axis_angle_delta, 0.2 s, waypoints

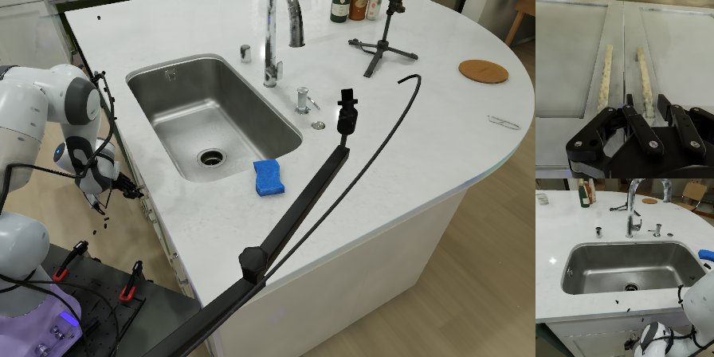R 560 188 493, 43 -32 -85, 60 80 0, 40. Camera -184 -617 1522, 67 24 -70, 34 -94 0

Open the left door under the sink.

position: -0.1 0.1 -0.1; rotation: 0.31 0.57 0.76 1.0; gripper: 3.9
